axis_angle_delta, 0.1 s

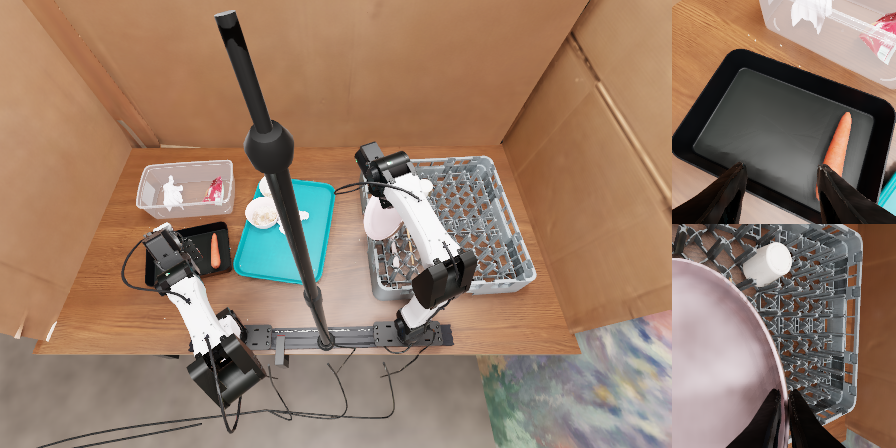R 322 -241 301, 37 -54 -75, 4 -80 59, 3. L 218 407 175, 57 41 -71, 58 -81 0, 42. Camera -158 -20 1018, 48 -3 -88, -3 -100 1

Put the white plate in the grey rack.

right position: 0.8 -7.7 2.0; rotation: -0.99 0.08 0.15 17.5; gripper: 0.0
left position: 0.0 0.0 0.0; rotation: 0.23 0.78 -0.58 0.1; gripper: 4.2
